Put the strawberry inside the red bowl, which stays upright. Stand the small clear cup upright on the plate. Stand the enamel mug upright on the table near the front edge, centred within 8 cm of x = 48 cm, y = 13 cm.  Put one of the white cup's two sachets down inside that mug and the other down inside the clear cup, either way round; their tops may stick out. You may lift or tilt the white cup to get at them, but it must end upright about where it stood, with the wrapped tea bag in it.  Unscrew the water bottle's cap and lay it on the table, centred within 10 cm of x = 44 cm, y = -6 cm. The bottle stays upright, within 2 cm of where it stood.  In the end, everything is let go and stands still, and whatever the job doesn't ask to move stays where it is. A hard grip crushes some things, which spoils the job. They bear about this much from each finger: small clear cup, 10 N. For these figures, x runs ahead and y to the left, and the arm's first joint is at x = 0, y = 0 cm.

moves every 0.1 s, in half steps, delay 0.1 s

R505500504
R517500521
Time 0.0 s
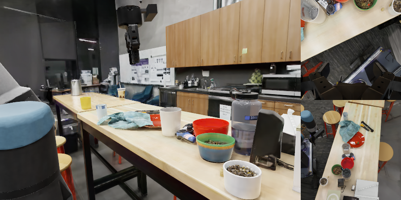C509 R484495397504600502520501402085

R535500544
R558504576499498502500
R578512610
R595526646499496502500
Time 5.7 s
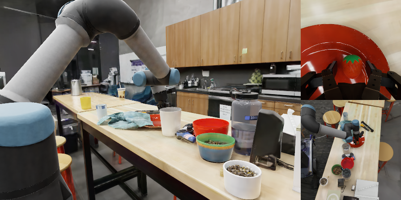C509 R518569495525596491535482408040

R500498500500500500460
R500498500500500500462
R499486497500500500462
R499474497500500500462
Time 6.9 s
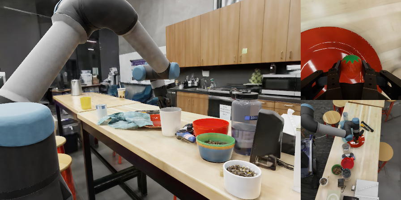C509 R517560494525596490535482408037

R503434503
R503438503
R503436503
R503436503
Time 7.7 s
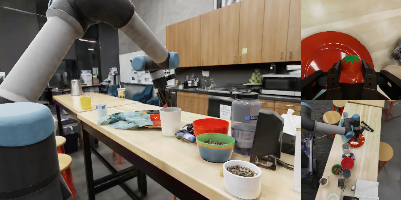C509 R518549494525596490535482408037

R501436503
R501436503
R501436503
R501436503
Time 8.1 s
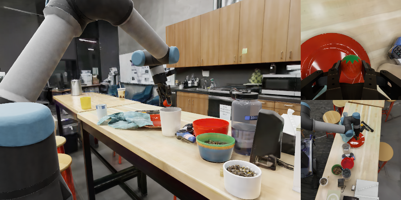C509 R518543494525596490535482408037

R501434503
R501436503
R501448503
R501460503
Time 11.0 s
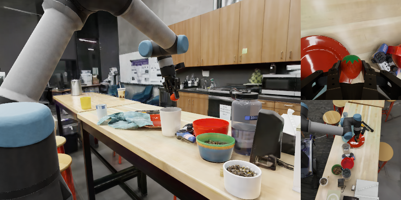C509 R530536480518598490547482414037

R622504302502458525490
R613504297505456524490
R601504295507456523490
R586504304511458520490
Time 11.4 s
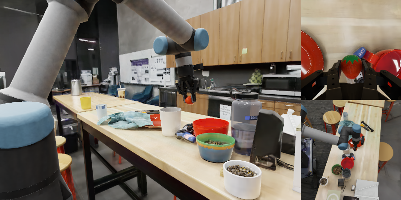C509 R545538456509599492563489423037

R570502319512462518490
R556502341511466514490
R541500369510472511490
R528498403508480506490
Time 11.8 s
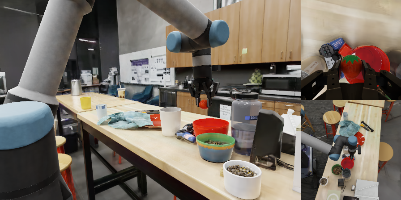C509 R553539435501600497575497434037

R519496438505486502490
R512494464504492502490
R506492481
R505492489
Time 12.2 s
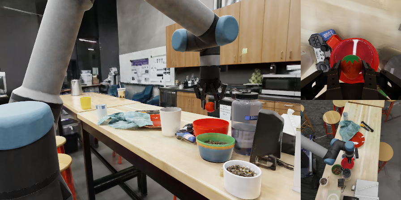C509 R554540428499600499579500438037

R502492495
R502492496
R502492496
R501494498
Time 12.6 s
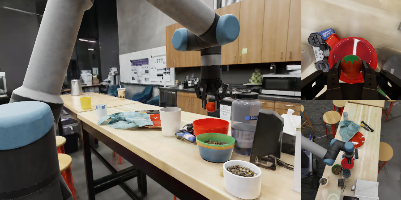C509 R555539427499600500579500439037

R501496498
hold
hold
hold
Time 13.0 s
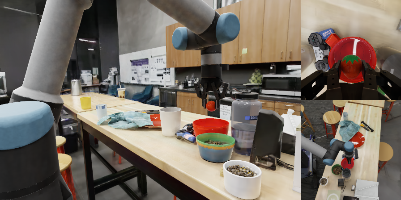C509 R555539427500600500579500439037

hold
R499512497
R498524495
R495536491
R494544489
R495548487
R495552487
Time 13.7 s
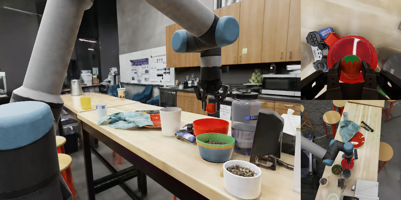C509 R554542426500600500579500439037

R495550487
R496552489
R497554492
R500554496
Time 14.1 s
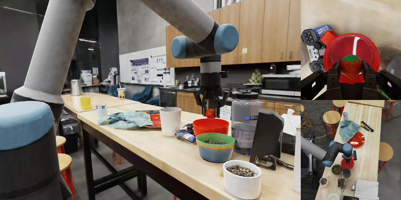C509 R554547425500600500579500439037

R499556497
R500556500
R500548500
R500548500
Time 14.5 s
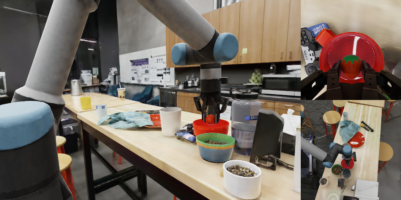C509 R554553424500600500579500439037

R500548500
R500550500
R500554500
R500554500
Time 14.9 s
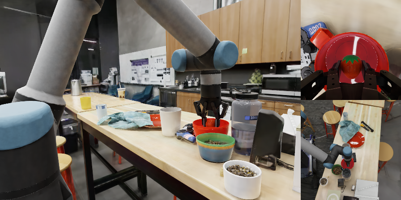C509 R554558424500600500579500439037

R500546500
R500540500
R500534500
R500528500
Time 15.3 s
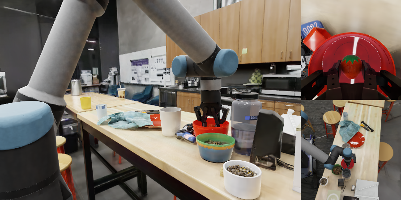C509 R554563424500600500579500439037

R500524500
R500518500500500500514
R500514500500500500513
R498510499500500500513
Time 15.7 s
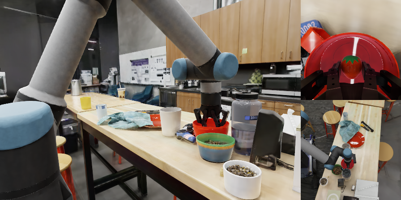C509 R554565425500600500579500439037

R498510499500500500513
R498496499500500500509
R500484500
R500470500
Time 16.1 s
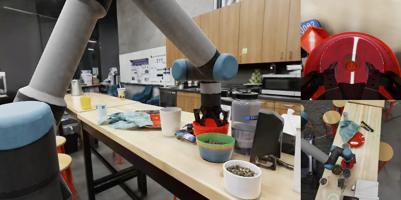C509 R553565424500600500579500439051

R500458500
R502450501
R504446502
R504442502
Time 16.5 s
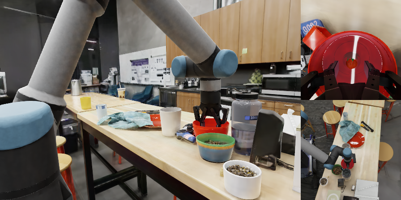C509 R553561424500600500579500439050

R504442502
R504440502
R504440502
R504440502
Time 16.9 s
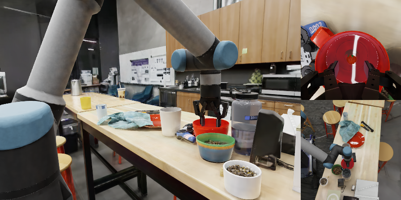C509 R553555424499600500579500439050

R504440502
R504440502
R504440502
R504440502
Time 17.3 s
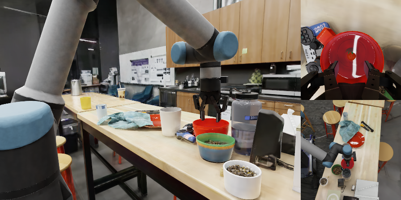C509 R553549424499600500579500439050

R504452502
R504464502
R504476502
R504484502
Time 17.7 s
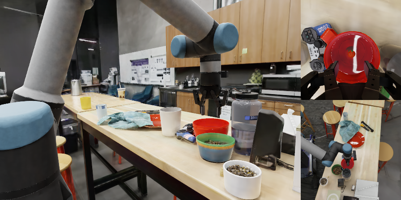C509 R553545424500600500579500439050

R504488502
R504494502
hold
hold
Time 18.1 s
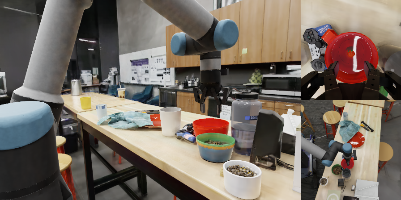C509 R554543424500600500579500439050

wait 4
R498504499
R498504499
R498504499
R498504499
R460494541
R366474628
R268454700
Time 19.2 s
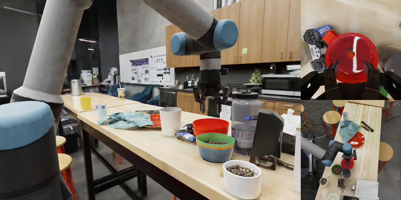C509 R551543427500600500579500438050

R285456682
R330464634
R347466607
R397476568
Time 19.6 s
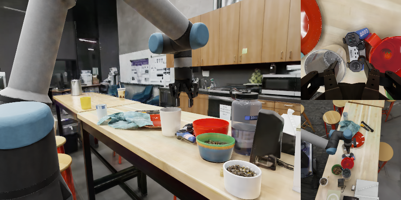C509 R527539448500600500579500438050

R428480544
R456486524
R477490512
R489492506
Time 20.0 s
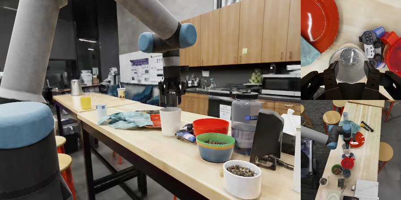C509 R519537453500600500579500438050

R494492504
R497494503
R497494501
hold
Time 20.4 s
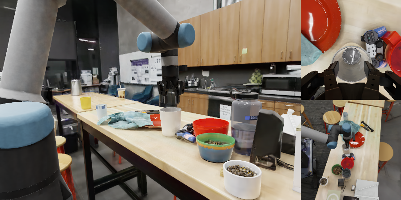C509 R518537454500600500579500438050

hold
hold
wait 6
R503502499500500500507
R503502499500500500507
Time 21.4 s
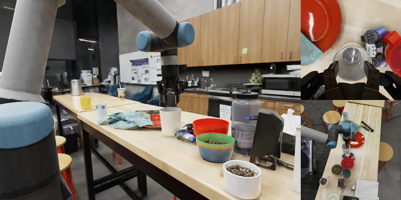C509 R518536454500600500579500439050

R502502501500500500507
R502502501500500500506
hold
hold
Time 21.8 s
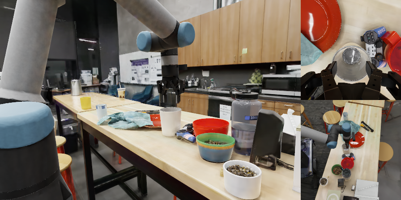C509 R519536454500600500579500439056

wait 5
R496510494
R492520490
R488530484
R487532481
R489534484
R492532488
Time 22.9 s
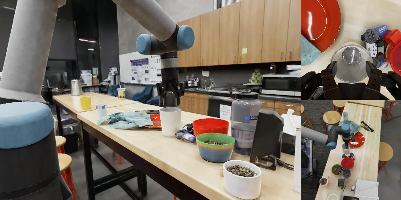C509 R517540452500600500579500439056

R494530493
R495532496
R497526497
R497520497
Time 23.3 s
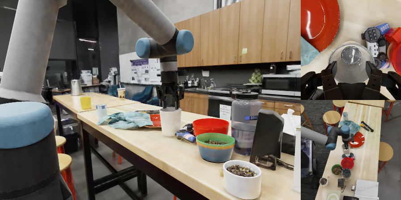C509 R517543452500600500579500439056

R497512497499500502506
R497508497499500502506
R497506497499500502506
R498502499499500502506
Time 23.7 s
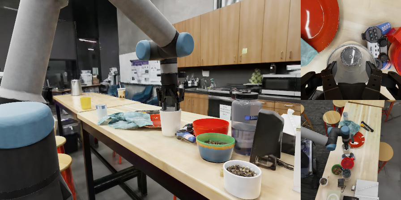C509 R517545451500600500579500439062

hold
hold
hold
hold
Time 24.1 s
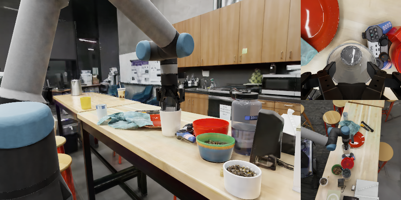C509 R517545451499600500579500439062

hold
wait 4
R500490500
R500480500
R500468500
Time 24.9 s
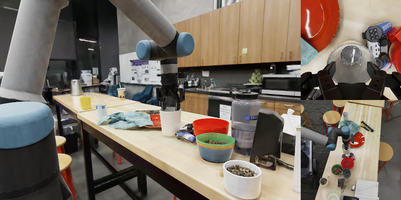C509 R517545451499600500579500439062

R500458500
R500452500
R500448500
R500446500
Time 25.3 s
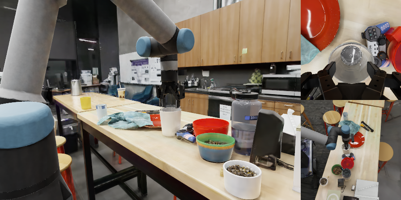C509 R517540451499600500579501439062

R500452500
R498452499
R498452499
R498448499
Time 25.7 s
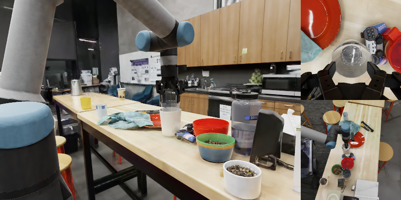C509 R517535451499600500579501439062

R500446500
R500444500
R500452500
R500452500
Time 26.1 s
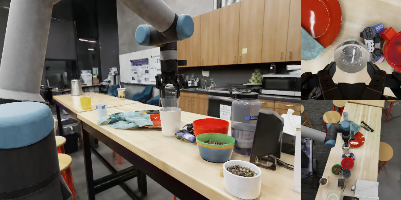C509 R517529451499600500579501439062

R498452499
R498450499
R498446499
R498444499
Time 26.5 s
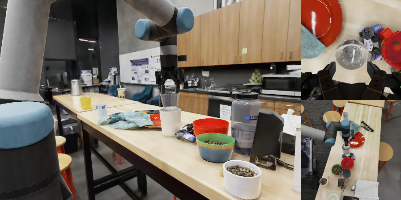C509 R517524451499600500579501439062

R500452500
R500464500
R500476500
R498484499
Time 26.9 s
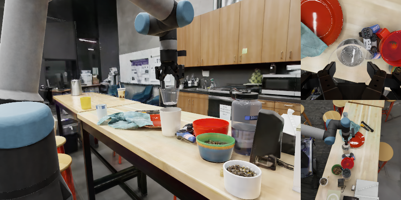C509 R517520451499600500579501439062

R498488499
R498492499
R500496500
R500498500
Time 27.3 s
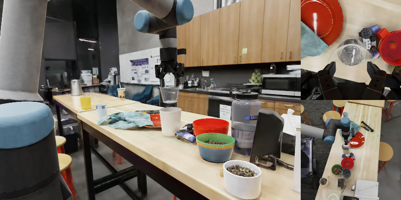C509 R517518451499600500579500439062

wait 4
R501502513500502500500
R502502549500508500500
R499504600500516500500
R491508656500524500500
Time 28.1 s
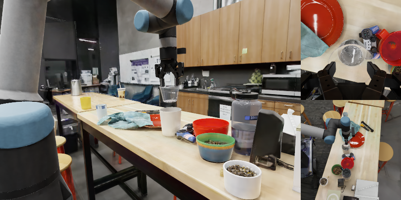C509 R517518454500600500578500437062

R478518705500530500500
R461528733498534499500
R446538739498536499500
R438542717497534501500
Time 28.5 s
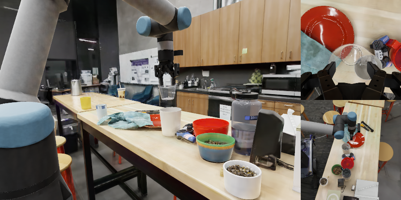C509 R515519479500600501569500428062

R444540670499526502500
R458532613499518502500
R472524567499510502500
R484516535
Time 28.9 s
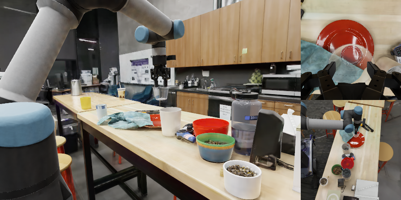C509 R508522498500600501561500421062

R493512516
R497510507
R498510504
R499508502
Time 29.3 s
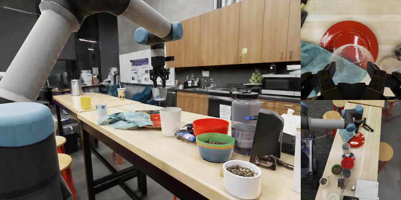C509 R508523500500600500560500420062

R500506500
hold
hold
hold
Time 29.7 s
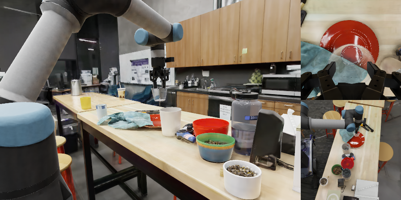C509 R507524500500600500560500420062

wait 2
R500510500
R500522500
R500534500
R500544500
R500550500
